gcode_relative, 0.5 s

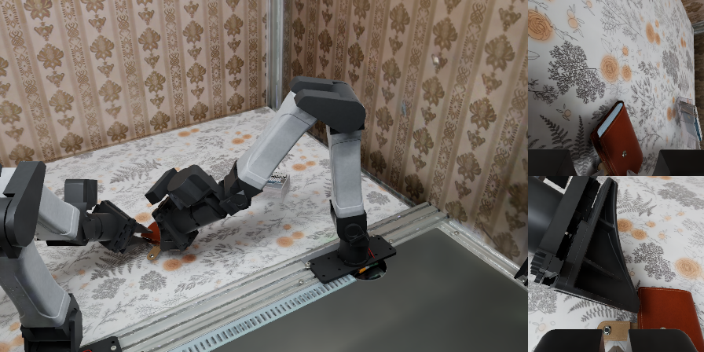R 196 56 33, 58 58 -57, 70 -71 -1, 0. L 236 86 49, 53 -63 -57, 10 -62 78, 23. Camera -630 252 762, 74 -39 -55, -47 -88 0

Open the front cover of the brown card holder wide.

T1 G91 G1 X3.5 Y7.0 Z-14.7 A0.3 B-0.2 C0.2 S0.0
T2 G91 G1 X1.0 Y0.3 Z-15.8 A-7.8 B7.6 C8.4 S24.5
